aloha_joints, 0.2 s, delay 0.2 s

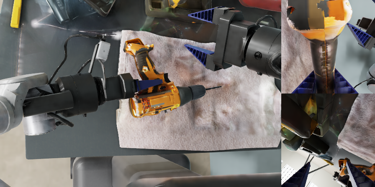R joints -4 -23 16 -123 -40 69 17, 340 -52 136, 42 51 -75, -87 -2 -50, 68. L joints -32 48 -88 -76 20 -45 -8, 232 16 71, 22 -95 -20, -3 -21 98, 27. Camera 149 202 846, 7 -19 -98, -2 -98 19
[-0.565, 0.843, -1.528, -1.332, 0.354, -0.778, -0.139, 0.26, -0.077, -0.402, 0.287, -2.149, -0.706, 1.206, 0.299, 0.65]

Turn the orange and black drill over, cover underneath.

[-0.565, 0.801, -1.537, -1.250, 0.345, -0.820, -0.144, 0.00, -0.077, -0.402, 0.287, -2.149, -0.706, 1.206, 0.299, 0.66]
